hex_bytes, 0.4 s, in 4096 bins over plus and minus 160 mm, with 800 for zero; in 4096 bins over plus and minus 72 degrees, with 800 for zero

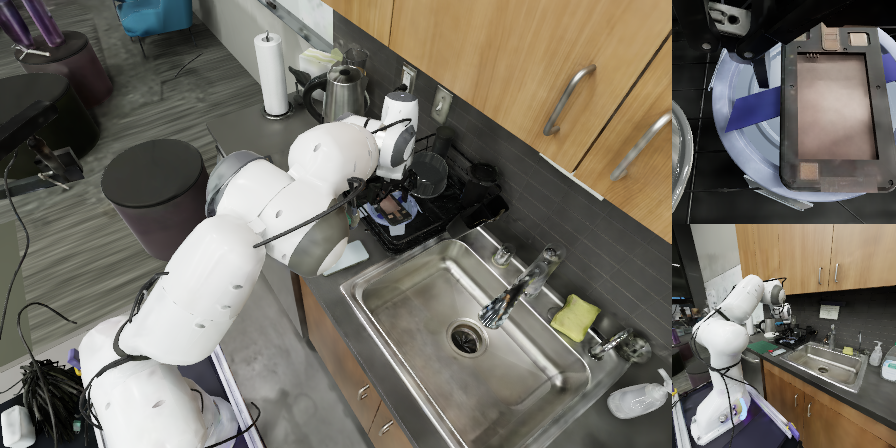R 158 828 703, 3 99 -10, -90 -2 -44, 89. Camera 909, 0 79 61, 100 0 0

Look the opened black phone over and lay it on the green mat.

8027FF8487F98007FD000
